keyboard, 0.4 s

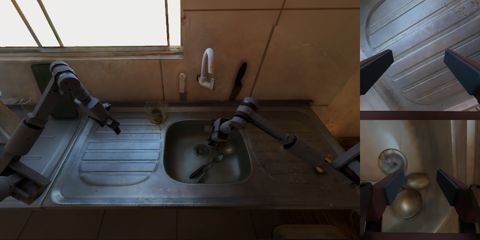R 137 639 525, -11 83 55, 22 -52 83, 55. L -298 545 478, 9 98 18, 88 1 -48, 78. Base. Head 0 46. Camera 648, -1 72 70, 100 1 0

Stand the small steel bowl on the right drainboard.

R> d92 f47 s61 k8 q7 l12 B 0 0 -0.2
